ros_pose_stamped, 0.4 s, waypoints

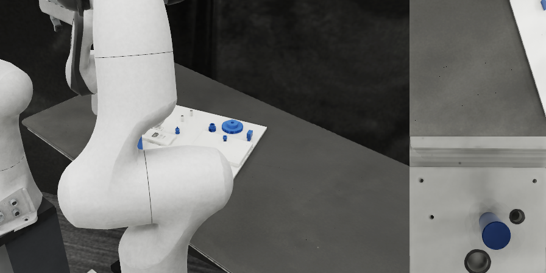R 317 179 97, -5 -7 -100, 29 -96 5, 36. L 324 400 305, -5 1 -100, -2 -100 -1, 78. Camera -382 -705 840, 62 55 -57, 66 -75 0
right_pose: {position: {x: 0.3168, y: 0.1794, z: 0.0969}, orientation: {x: 0.989, y: 0.144, z: -0.028, w: 0.031}}
right_gripper: {position: 0.0365}
left_pose: {position: {x: 0.3240, y: 0.4003, z: 0.3052}, orientation: {x: -1.000, y: 0.009, z: 0.024, w: 0.005}}
left_gripper: {position: 0.0780}

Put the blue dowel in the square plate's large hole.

right_pose: {position: {x: 0.3480, y: 0.1819, z: 0.0816}, orientation: {x: 0.990, y: 0.144, z: 0.000, w: -0.001}}
